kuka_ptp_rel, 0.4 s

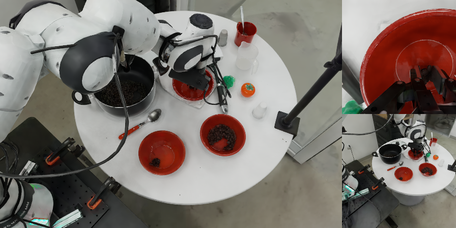R joints -2 59 -4 -85 5 144 -20, 688 -61 37, -1 -1 -100, -23 97 0, 22. Camera 181 -385 950, 35 30 -89, 65 -76 0

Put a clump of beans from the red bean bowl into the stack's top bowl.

PTP_REL {A1 0.16, A2 0.00, A3 -0.19, A4 -0.01, A5 0.29, A6 -0.03, A7 -0.15}
GRIP(0.1)
